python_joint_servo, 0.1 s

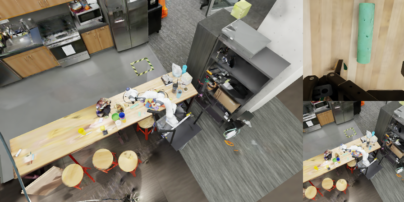R joints 26 20 9 -86 2 102 -49, 526 369 151, -14 1 -99, -98 14 14, 87. Camera -641 914 2639, 35 -29 -89, -63 -78 0
arm.servo_j([0.449, 0.350, 0.156, -1.506, 0.042, 1.772, -0.848])
arm.gripper.move(0.087)

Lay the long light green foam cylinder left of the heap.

finish()
